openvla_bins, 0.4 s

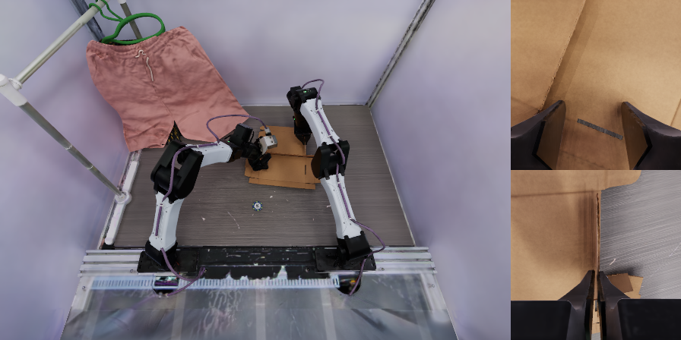R 216 -126 993, 27 36 89, 96 -3 -28, 1. L 42 -40 982, 77 12 63, 26 84 -48, 55. Camera 855, -1 -49 -87

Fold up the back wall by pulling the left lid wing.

127 128 129 129 128 128 0 128 128 128 128 126 127 155
